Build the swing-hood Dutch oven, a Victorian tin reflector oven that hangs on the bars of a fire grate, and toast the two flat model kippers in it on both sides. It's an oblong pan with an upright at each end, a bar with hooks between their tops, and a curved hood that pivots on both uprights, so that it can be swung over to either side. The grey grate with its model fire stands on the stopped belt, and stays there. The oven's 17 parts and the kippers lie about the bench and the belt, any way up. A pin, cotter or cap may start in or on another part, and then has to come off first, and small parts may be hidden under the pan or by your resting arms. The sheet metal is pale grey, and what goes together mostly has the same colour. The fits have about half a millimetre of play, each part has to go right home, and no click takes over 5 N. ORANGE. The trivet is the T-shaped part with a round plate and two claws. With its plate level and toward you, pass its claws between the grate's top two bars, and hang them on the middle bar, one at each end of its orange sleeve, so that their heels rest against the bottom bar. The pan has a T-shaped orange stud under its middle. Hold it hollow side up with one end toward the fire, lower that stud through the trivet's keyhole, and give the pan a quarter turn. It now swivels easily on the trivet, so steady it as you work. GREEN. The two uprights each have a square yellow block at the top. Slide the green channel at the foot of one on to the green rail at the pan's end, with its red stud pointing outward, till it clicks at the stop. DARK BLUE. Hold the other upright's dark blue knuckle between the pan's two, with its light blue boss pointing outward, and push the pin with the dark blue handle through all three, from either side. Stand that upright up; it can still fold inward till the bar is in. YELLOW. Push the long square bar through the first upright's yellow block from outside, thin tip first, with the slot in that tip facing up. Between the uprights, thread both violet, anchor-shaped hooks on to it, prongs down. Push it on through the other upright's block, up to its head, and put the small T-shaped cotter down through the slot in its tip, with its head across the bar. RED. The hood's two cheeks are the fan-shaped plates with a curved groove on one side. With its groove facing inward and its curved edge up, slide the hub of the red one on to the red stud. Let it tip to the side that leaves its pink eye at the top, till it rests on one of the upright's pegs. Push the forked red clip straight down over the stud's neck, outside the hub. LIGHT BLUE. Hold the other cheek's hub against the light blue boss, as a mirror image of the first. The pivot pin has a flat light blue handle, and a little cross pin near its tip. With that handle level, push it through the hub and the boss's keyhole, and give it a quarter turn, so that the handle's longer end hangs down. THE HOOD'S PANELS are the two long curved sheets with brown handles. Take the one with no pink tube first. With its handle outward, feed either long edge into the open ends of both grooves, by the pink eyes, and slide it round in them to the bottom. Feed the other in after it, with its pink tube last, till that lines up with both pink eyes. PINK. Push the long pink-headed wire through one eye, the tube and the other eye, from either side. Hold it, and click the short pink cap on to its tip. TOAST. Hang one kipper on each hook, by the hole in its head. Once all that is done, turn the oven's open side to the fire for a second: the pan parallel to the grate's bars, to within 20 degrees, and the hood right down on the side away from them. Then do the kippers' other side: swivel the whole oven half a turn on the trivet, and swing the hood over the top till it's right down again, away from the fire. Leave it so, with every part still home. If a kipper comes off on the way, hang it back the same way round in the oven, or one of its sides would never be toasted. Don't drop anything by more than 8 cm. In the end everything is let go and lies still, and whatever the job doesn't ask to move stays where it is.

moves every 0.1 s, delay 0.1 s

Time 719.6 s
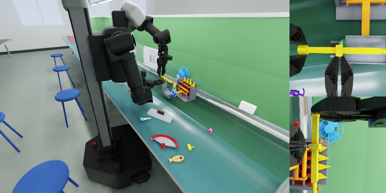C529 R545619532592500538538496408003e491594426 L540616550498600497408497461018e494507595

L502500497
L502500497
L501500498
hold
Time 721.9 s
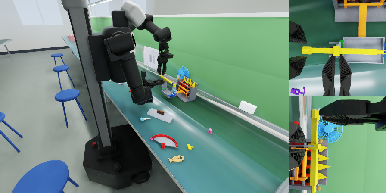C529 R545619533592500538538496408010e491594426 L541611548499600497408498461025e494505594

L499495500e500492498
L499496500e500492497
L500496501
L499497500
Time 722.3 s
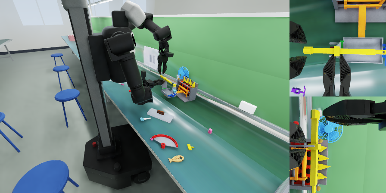C529 R545619533592500538538496408010e491594426 L541609548499600497408498461025e494503593

L499496500
L498496500
L499496500
L499496500
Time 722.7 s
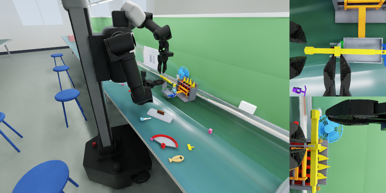C529 R545619533592500538538496408010e491594426 L541608549499600497408498461025e493502593

L499497500
hold
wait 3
R492500496e497500496
R476500490e492501490
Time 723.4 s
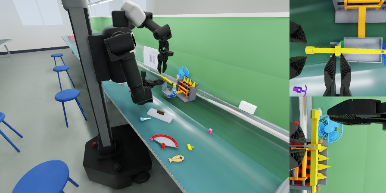C529 R545619532592500538538497408010e491595425 L541607549499600497408498461025e493501593

R471502488e489502489
R482503494e493501493
R495501498
hold
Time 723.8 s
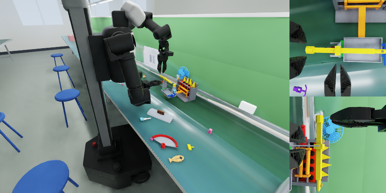C529 R538619529592500538538497408010e488595423 L540607549499600497408497461025e493501593

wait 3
L501499502e498497501
L502495507496499500500e490491505
L502490514492499500500e479484512
L500485522490498500500e469481517
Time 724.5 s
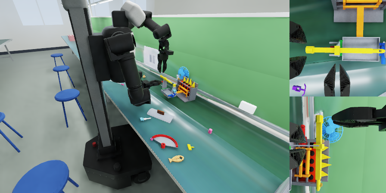C529 R538619529592500538538497408010e488595422 L541605549498600492408495462025e490499595

L496482523488499500500e463481518
L491480522487501500500e461483518
L487481519488502500500e462487515
L486484514490502500500e469492512
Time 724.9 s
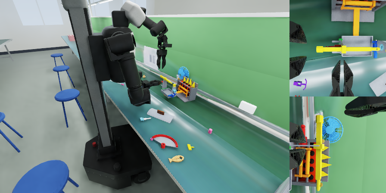C529 R538619529592500538538497408010e488595422 L539597556497596473407488465025e477492601

L490490509494501500500e480496507
L496497505e492499503
hold
hold
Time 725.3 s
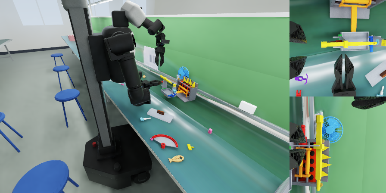C529 R538619529592500538538496408010e488595422 L536594559497594466407485467025e469490604

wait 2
L501503501499501500500e500502501
L504508503498501498500e498508505
L507516507496500496500e495515509
L507525510494500494500e492522513
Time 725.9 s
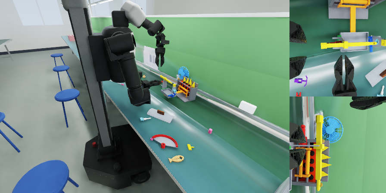C529 R537619529592500538538496408010e488595422 L537595559499593464406487469025e468492606

L505533514493500493500e489528515
L500540516492500493500e486533516
L492545518492500493500e482536516
L482550519492500493500e477538515
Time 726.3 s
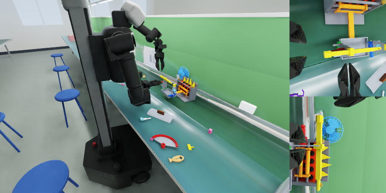C529 R537619529592500538538496408010e488595422 L539608564509589455404495472025e463504612

L470552517492501494500e473538513
L458553514492501496500e470537510
L447551510492501497500e468534507
L439547505492502498500e466530504
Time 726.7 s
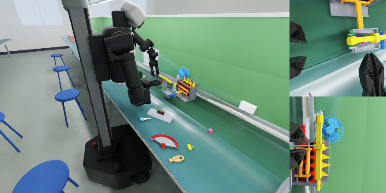C529 R537619529592500538538496408010e488595422 L527628570515582444403502476025e452518616

L433542500492502499500e466526502
L432534497493501500500e467521499
L435526494493501501500e469516498
L444518492494501501500e475513497
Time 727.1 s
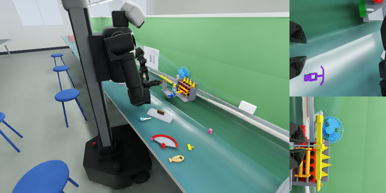C529 R537619529592500538538496408010e488595422 L501643569515575435402502480025e439528617

L457513494496501502500e481509497
L474507496497500501500e489505498
L491503499e496502499
L499501501
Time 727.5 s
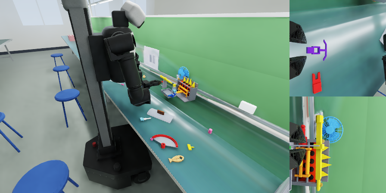C529 R537619529592500538538496408010e488595422 L486647566513571431402500481025e432531616

hold
hold
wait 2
L500505497500500500507
L501510494500500500507
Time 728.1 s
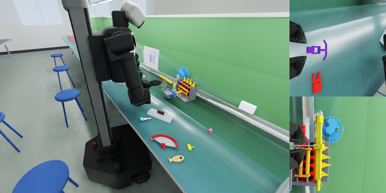C529 R537619529592500538538496408010e488595422 L486647566514571431402500481025e433531616

L498508494500501501505
L497509494
L501510492
L500507494
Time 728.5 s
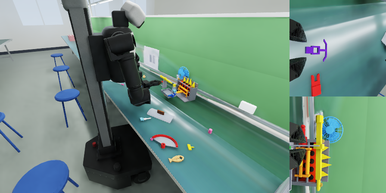C529 R537619529592500538538496408010e488595422 L487651564514571431402500480030e441531617

L500506494
L502507493
L502505494
L501503496
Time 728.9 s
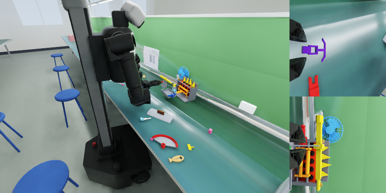C529 R537619529592500538538496408010e488595422 L487654561513571431402500481030e446532617

L501502498500500500477
L501501499500501500477
L501500500500500500483
L501500501501500500493
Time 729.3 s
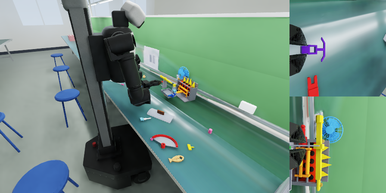C529 R537619529592500538538496408010e488595422 L487654561513571430402500481016e448532617

L500500500500500500493
L500500500500500500493
L500494500
L501488500
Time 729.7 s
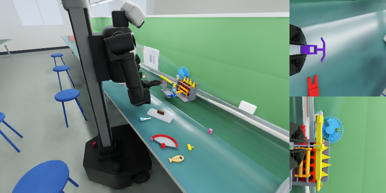C529 R537619529592500538538496408010e488595422 L487654561513571431402500482016e447532617

L501484499
L501488499
L502488499
L501486500
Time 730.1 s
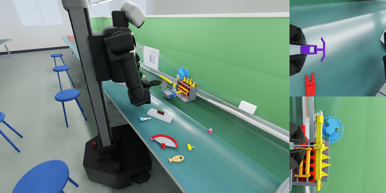C529 R537619529592500538538496408010e488595422 L486649561512571431402499482016e438531617

L503484499
L505487498
L508492498
L505496500
